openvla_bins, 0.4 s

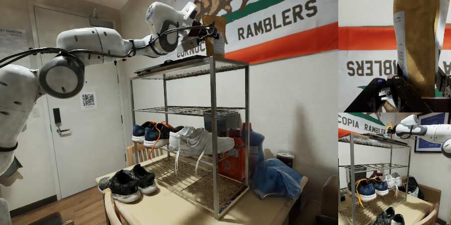R 214 -363 802, 84 5 55, -54 -7 84, 45. Camera 514, -6 -99 -12

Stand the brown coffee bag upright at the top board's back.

129 129 128 128 129 128 17
